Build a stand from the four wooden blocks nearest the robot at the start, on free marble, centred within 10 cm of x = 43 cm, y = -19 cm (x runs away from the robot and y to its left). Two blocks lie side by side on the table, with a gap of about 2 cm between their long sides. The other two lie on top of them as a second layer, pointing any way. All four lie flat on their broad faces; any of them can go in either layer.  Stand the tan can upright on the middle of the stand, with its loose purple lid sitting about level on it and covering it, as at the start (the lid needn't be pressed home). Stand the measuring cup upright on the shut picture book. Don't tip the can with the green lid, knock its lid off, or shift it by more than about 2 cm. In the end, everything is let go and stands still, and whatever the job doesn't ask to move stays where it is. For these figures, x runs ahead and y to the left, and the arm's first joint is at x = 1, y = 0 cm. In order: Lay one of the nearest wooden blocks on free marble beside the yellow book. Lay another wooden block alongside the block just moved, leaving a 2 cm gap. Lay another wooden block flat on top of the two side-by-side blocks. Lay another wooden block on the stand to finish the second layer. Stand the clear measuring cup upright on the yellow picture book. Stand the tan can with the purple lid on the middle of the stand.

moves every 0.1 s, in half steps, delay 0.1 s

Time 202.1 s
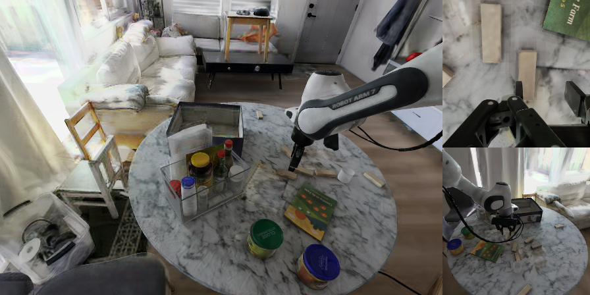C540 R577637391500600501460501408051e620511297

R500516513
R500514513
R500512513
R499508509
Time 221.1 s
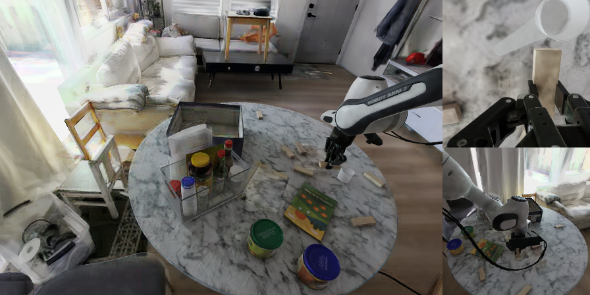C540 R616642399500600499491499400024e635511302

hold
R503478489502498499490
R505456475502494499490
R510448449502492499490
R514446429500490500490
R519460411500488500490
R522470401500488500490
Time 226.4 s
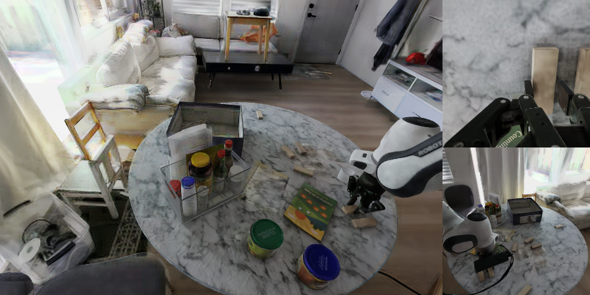C540 R625651356500600501513501401032e640496285

R491428505498510501500
R476432524498518501505
R463442543498522501505
R449460559498524501507
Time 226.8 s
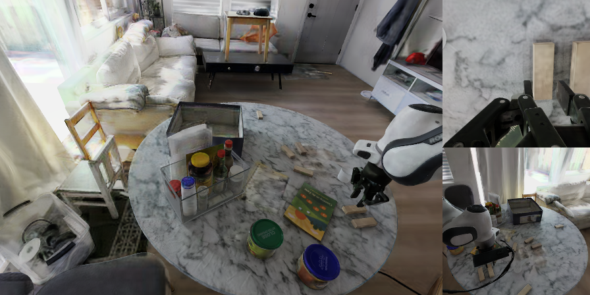C540 R624642358500600501507501400036e640493280

R442478570496526501500
R442494576496526499507
R442506585496526499500
R443518588496526499507
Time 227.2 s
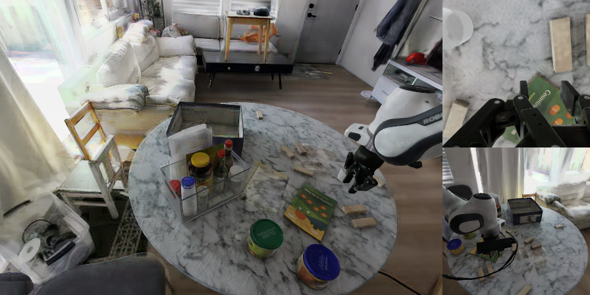C540 R617634367500600502494502400043e639493279

R444526590496528499500
R444528592494528500506
R445530594494528500500
R443530595496526499500
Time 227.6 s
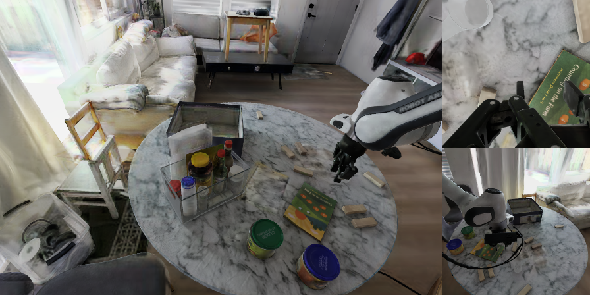C540 R609633378500600502480502402050e636497286

R443530593496526499500
R456530570496518499500
R458532563496516499500
R463532557496516499500
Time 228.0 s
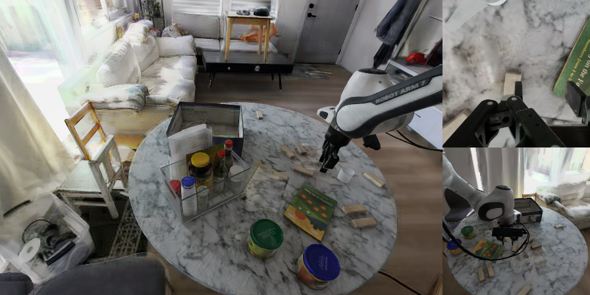C540 R603633388500600502468502405052e633503293

R464532553496516499500
R468530545496512499500
R472536538494510500500
R476540530494508500500
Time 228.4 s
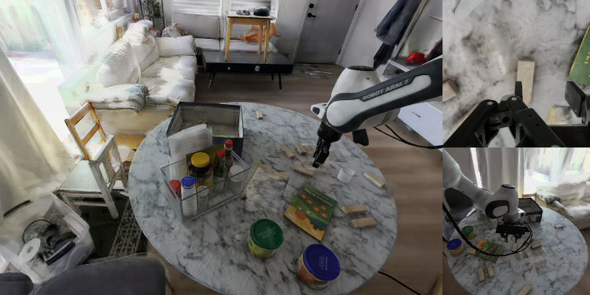C540 R599634395500600502461502408052e630507296

R478542525496508499500
R480542523496506499500
R479542521496506499500
R479540519496504501500
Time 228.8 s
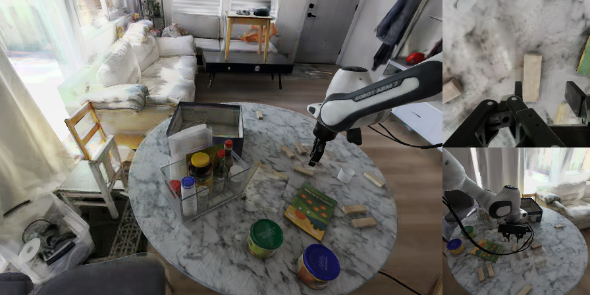C540 R598636398500600502458502409052e629510299

R481540518496504501500
R483536513
R485532511
R485528507
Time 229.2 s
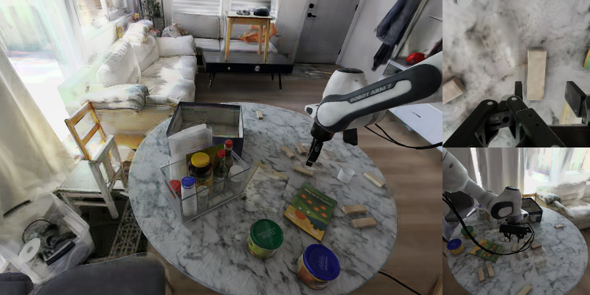C540 R597638400500600502456502410052e628512301

R487526504
R487526504
R488528502
R489524503
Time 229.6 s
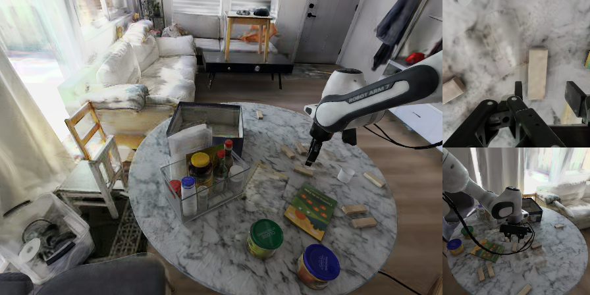C540 R596638400501600501456501410052e628513301

R490518503
R495510504
hold
R502496501
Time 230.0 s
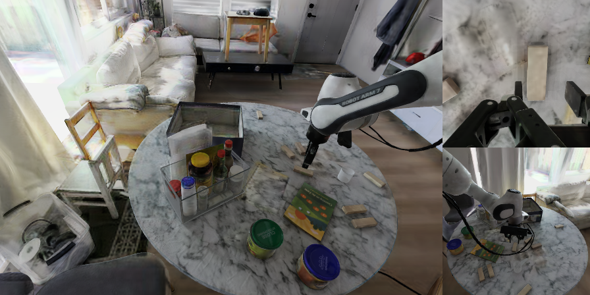C540 R595642400500600500455500411052e626515303

R504494499
R503496497
R503496495
R501496496
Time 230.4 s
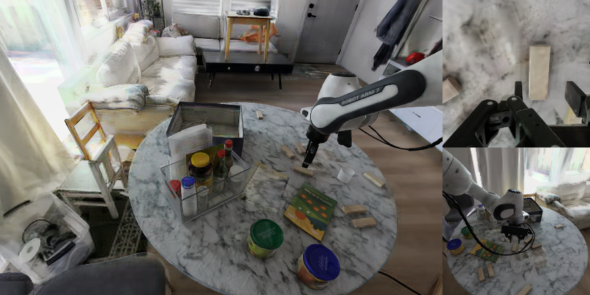C540 R595641401500600500456500410052e626516303

R501498496
R501498496
R501498496
R501496496
R503526495
R503556497500498500500
R503570497
R501578504
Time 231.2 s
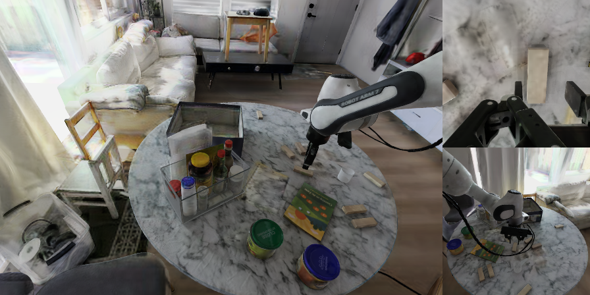C540 R595644400501600499456499410052e626516304

R499562511
R496542514
R495524516505500503492
R493512519505500503492
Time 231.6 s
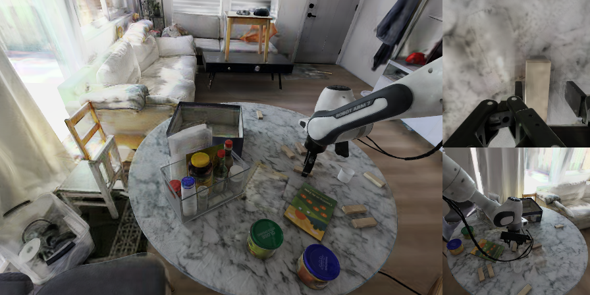C540 R596652398501600497457498410051e625520306

R493510519505500503488
R493510519505500503494
R493512519505500503492
R495512516
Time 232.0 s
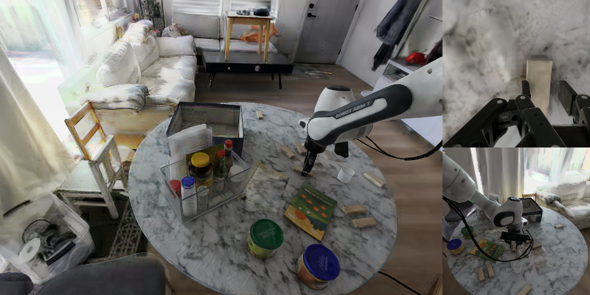C540 R596652399501600498457499410037e625520306

R495512512502500501463
R496508507502500501465
R495504504501500502468
R498500501500500500476
